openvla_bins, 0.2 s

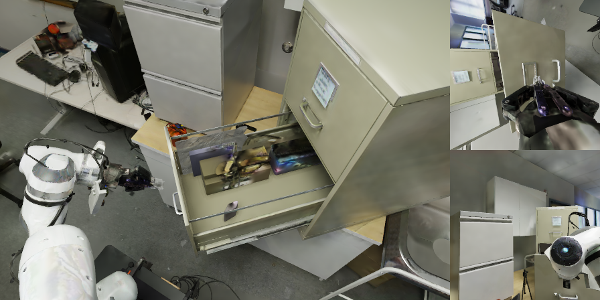R -202 108 858, 87 23 43, -48 53 70, 0. Camera 1106, -1 -59 -81

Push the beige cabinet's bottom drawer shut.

128 128 128 128 127 127 0
